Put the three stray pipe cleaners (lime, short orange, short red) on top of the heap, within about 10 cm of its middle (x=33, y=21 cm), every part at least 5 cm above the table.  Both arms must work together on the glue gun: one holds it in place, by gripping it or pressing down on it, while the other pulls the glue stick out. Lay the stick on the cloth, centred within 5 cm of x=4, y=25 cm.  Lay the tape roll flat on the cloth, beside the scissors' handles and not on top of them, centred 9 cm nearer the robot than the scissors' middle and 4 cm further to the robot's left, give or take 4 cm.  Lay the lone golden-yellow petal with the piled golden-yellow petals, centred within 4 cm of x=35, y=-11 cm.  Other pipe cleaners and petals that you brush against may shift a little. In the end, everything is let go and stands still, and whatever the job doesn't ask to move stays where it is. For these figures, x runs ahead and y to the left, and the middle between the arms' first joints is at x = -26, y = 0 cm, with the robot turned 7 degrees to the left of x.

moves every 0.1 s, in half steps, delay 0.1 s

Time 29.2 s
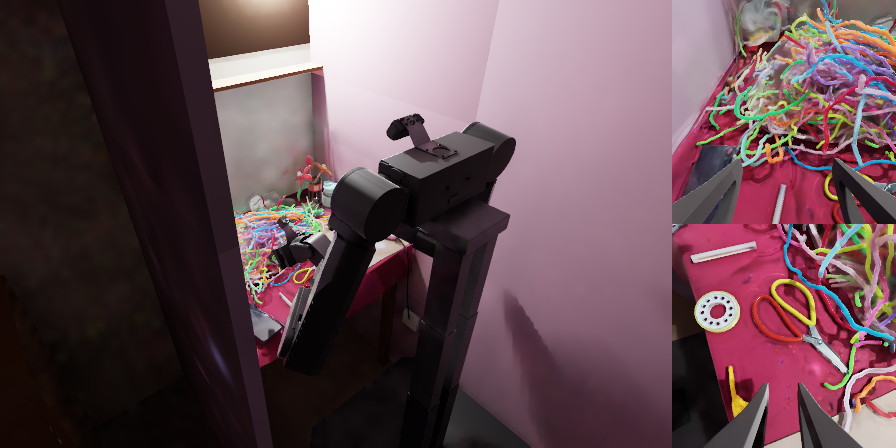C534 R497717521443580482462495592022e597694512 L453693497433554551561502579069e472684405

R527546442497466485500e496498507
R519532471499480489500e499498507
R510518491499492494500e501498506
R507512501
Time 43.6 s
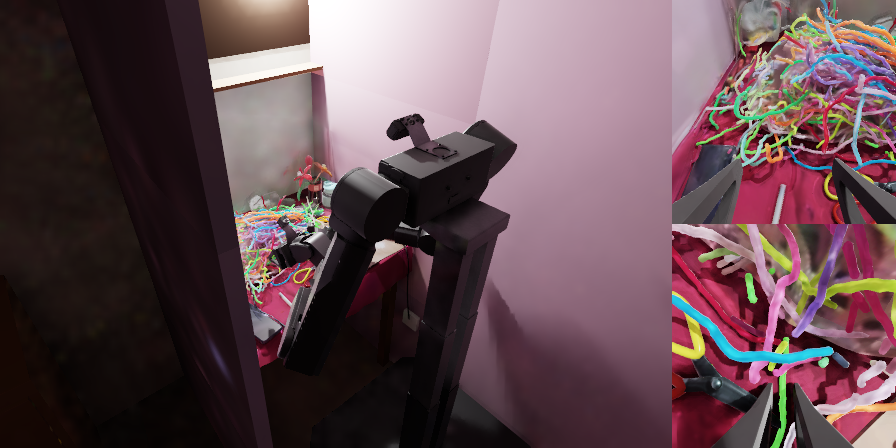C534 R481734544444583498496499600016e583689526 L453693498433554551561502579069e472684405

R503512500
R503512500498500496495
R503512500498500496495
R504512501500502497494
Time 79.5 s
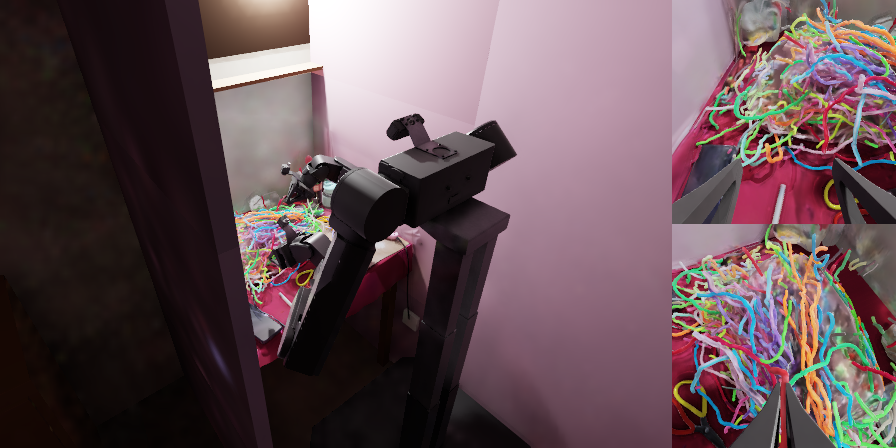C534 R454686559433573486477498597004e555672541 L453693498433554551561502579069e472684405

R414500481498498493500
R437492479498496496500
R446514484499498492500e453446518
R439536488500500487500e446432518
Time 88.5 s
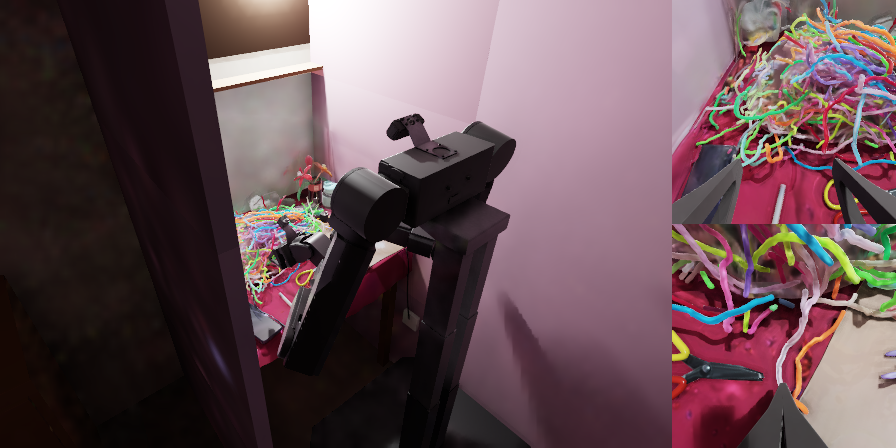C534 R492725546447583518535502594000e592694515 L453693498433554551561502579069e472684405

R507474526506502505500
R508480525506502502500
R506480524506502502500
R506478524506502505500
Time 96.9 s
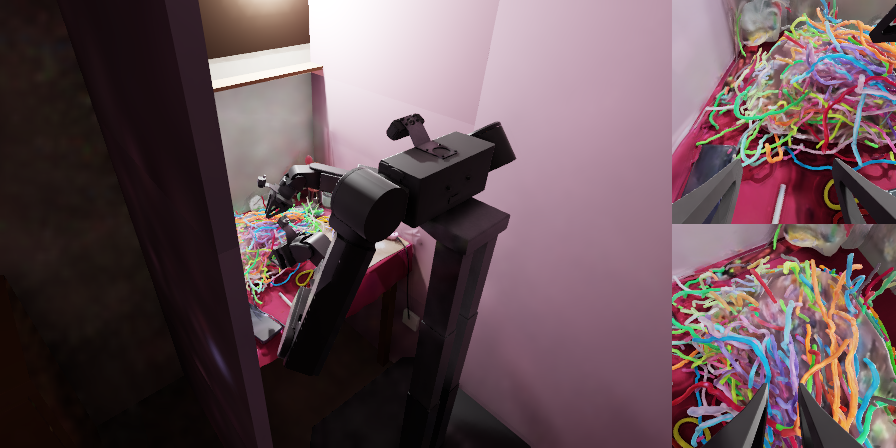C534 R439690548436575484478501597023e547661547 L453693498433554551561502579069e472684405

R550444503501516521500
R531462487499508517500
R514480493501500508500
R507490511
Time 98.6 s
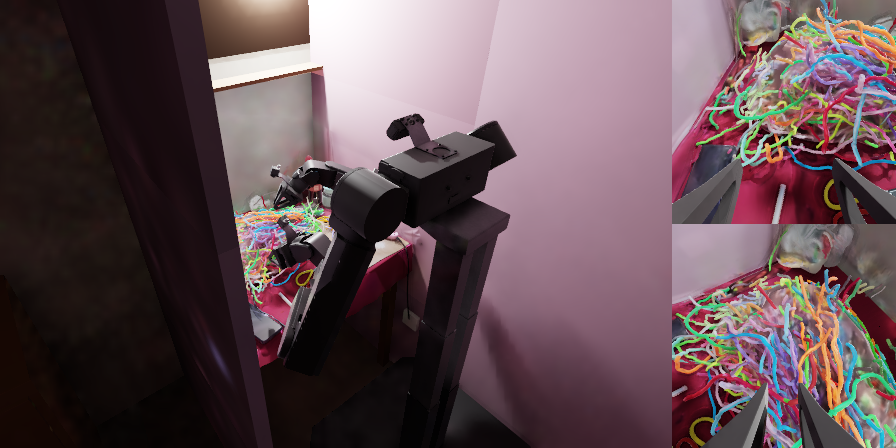C534 R446683548428568489485500599023e556668547 L453693498433554551561502579069e472684405

hold
hold
hold
hold
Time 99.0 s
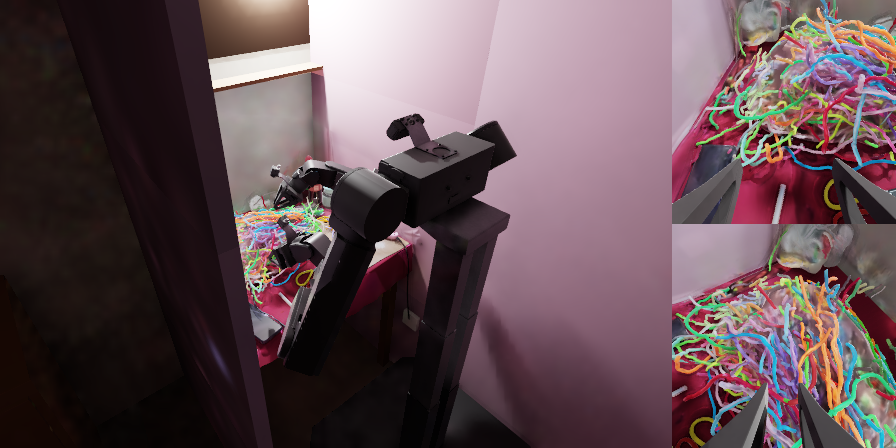C534 R446683549428568489485500599023e556668547 L453693498433554551561502579069e472684405

hold
hold
hold
hold
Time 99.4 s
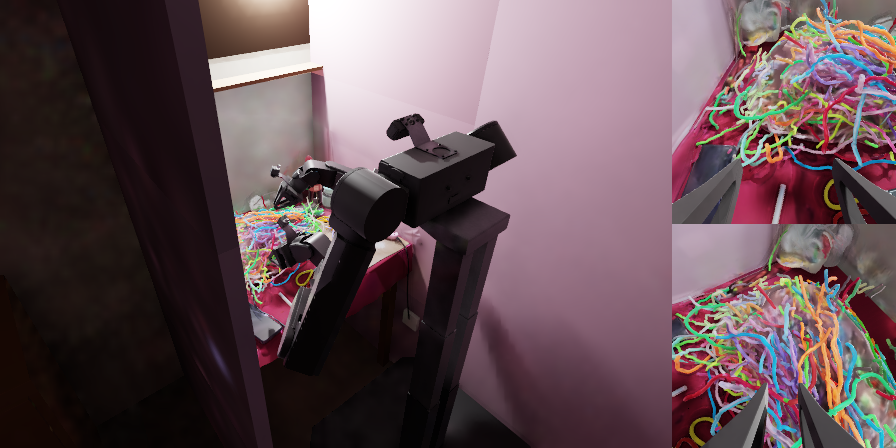C534 R446683549428568489485500599023e556668547 L453693498433554551561502579069e472684405

done
